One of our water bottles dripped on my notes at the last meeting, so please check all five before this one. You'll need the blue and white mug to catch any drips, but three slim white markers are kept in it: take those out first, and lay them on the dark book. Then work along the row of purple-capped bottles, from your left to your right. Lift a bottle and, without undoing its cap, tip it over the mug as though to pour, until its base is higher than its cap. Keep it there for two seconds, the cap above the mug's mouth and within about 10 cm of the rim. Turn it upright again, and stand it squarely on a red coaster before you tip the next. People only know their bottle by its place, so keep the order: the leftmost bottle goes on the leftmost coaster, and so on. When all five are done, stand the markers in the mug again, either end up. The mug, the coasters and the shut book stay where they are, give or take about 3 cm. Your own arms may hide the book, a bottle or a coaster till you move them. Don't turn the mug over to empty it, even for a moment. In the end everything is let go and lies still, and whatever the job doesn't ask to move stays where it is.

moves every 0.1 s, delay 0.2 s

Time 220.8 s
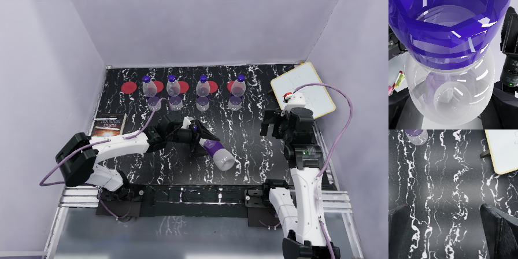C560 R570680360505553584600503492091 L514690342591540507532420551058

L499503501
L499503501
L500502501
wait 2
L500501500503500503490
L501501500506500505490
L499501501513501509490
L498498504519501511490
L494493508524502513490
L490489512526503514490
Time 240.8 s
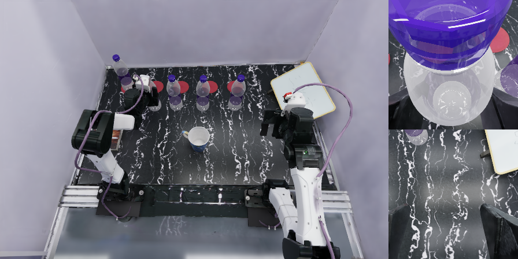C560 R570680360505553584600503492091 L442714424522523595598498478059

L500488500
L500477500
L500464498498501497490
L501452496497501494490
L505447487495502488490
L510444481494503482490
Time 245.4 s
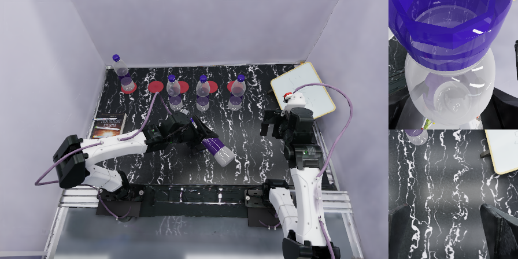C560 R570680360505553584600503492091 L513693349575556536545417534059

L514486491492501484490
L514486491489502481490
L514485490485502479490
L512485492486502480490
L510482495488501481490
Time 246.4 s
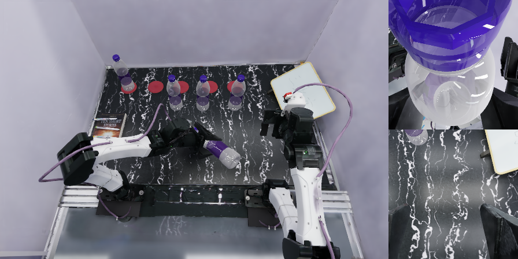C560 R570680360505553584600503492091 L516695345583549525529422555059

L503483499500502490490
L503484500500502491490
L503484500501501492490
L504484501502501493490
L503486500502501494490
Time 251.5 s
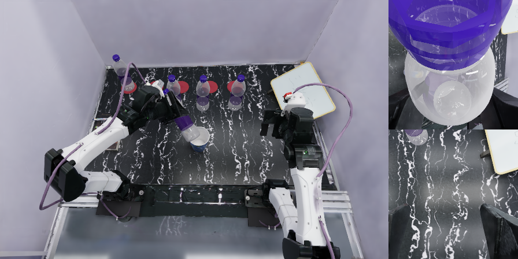C560 R570680360505553584600503492091 L479687377555559560574433498059

L479487522511505507490
L475488527512505507490
L479490524510503506490
L481493527510503506490
L483493530511504506490
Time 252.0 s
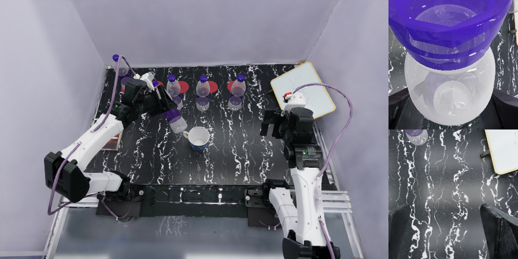C560 R570680360505553584600503492091 L466687386547557567581441493059

L480493537512504507490
L483490533511504505490
L484489535513504506490
L485489536514505506490
L483490541514504506490
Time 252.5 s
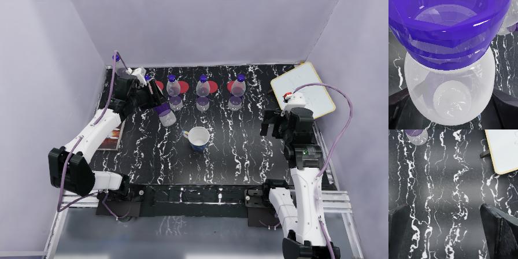C560 R570680360505553584600503492091 L457689395541557571586450490058

L487490535512504505490
L486490538513503505490
L487489540514503506490
L485490547515503507490
L488490540514503505490
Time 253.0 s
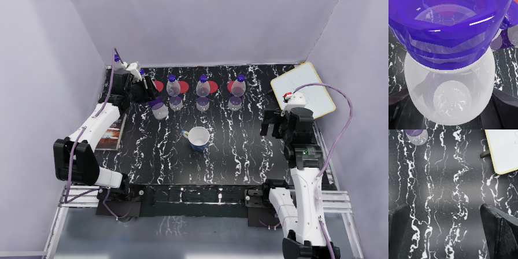C560 R570680360505553584600503492091 L449692406537553576590459485058

L488490542514502506490
L490489544515503506490
L489490551516502507490
L491489543514502505490
L490490544514501506490
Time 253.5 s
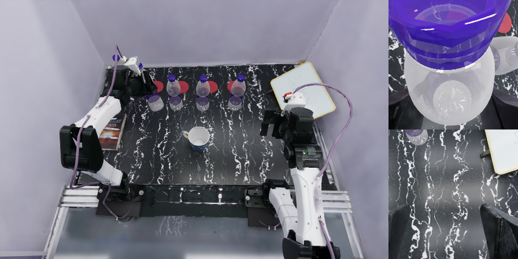C560 R570680360505553584600503492091 L444695420533549581593468482058

L492489546515501507490
L492488555517501508490
L493488545515500506490
L493490545515499507490
L493490546516499508490
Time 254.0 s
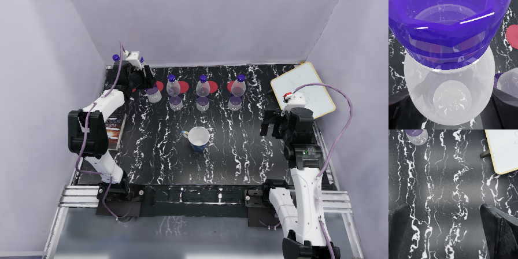C560 R570680360505553584600503492091 L441699434531543585595476478058

L495487545516499507490
L496488546516498507490
L498489543516498507490
L499485536514498506490
L499485534515498506490
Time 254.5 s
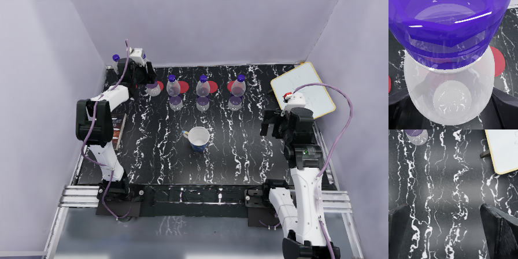C560 R570680360505553584600503492091 L439703446527538588596484478058

L501485531515499507490
L503483527514500506490
L504487524514500506490
L505490519514500505490
L504487517513500504490
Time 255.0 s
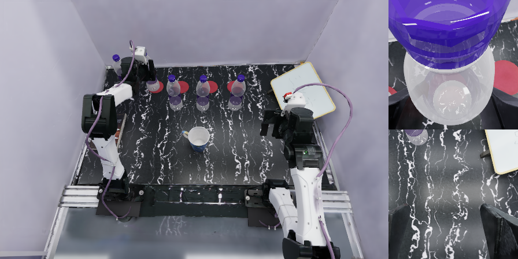C560 R570680360505553584600503492091 L438706454523533591597492478058

L504491513511500503490
L503494510508500502490
L503496508507500502490
L503500507506500502490
L503503505505500502490
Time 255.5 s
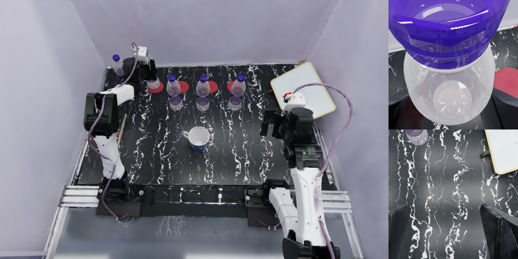C560 R570680360505553584600503492091 L438706457523528593597495478058

L503503505505500502490
L503504504504500502490
L503505503504500502490
L503504503504500502490
L503503502504500502490
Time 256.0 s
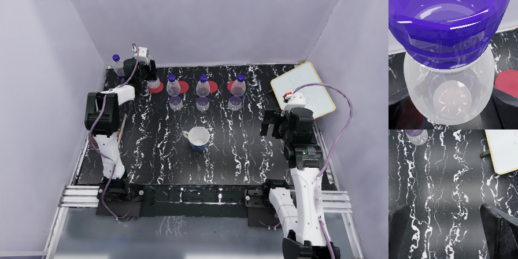C560 R570680360505553584600503492091 L438707457522526594597496478058

L503501503503500501490
L503500503504500501490
L503500503503500501490
L504500503504500501490
L503501502503500501490
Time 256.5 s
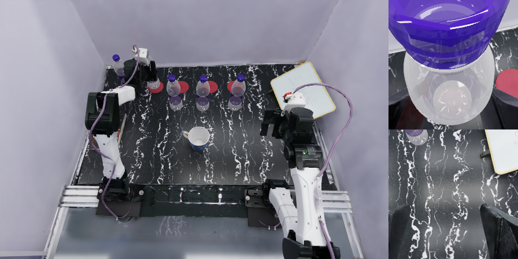C560 R570680360505553584600503492091 L438708457522526594598496478058

L502500501
hold
L499498501
L499498501
hold
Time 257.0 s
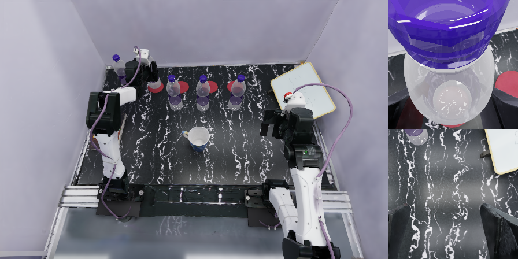C560 R570680360505553584600503492091 L439708458522523595597498478058

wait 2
L499504500
L499507500
L499510500
L499512499
L499513499
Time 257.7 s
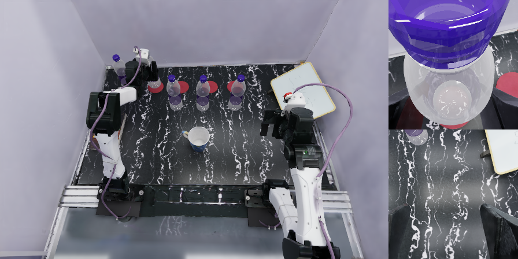C560 R570680360505553584600503492091 L439709458522523595598498478058

L499509499
L499507500
L499505500
L499503501
L499503500
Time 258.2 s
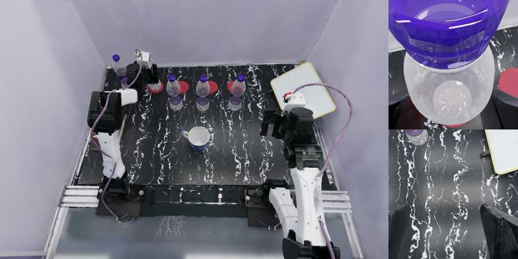C560 R570680360505553584600503492091 L439713458522524595598498478058

L499502500500500500533
L499502500500500500533
L499502500500500500531
L499511497495500501500
L499517495493500501500
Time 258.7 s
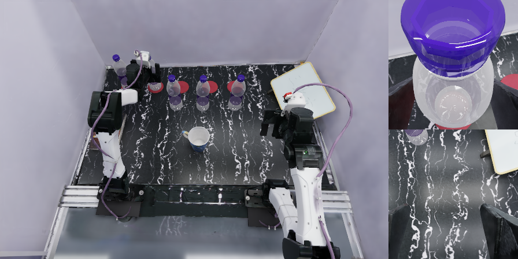C560 R570680360505553584600503492091 L439709459522517596598499478090

L499518495492500501500
L499517495492500501500
L499516495493500501500
L499512496495500501500
L499508498497500500500
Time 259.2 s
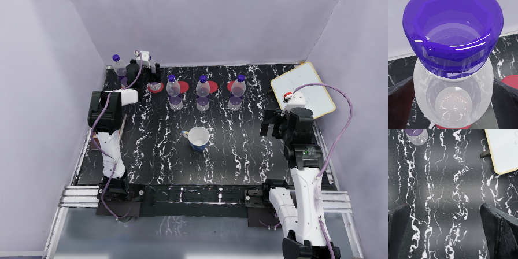C560 R570680360505553584600503492091 L439711459522521595598498478090

L500504499
L500503499
hold
hold
hold
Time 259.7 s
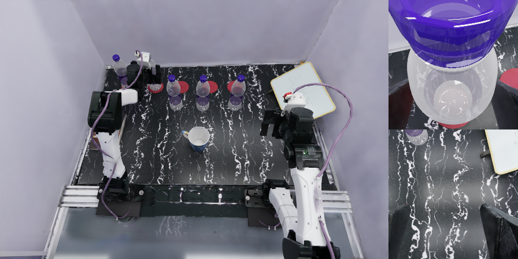C560 R570680360505553584600503492091 L439713458522523595598498478090

L497498489
L495495479
L493489466
L492471462504501499500
L492458465508501499500
L496457465509502499500
L503466463507504499500
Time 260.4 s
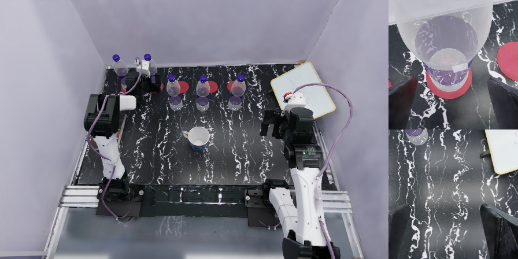C560 R570680360505553584600503492091 L437716445522530593598497478090

L509476458504506499500
L508481471504505499500
L511482471504505500500
L516485469504505500500
L520488459503506500500
